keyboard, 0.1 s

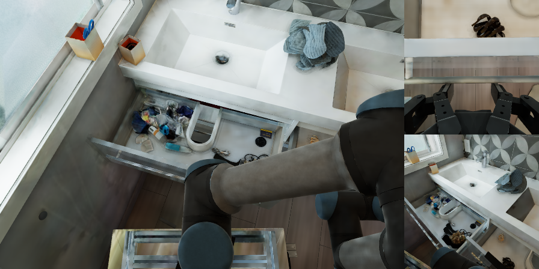R 477 935 197, 9 96 28, 95 0 -31, 56. Camera 814, -2 90 44, 100 2 0

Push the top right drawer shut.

> d8 w24
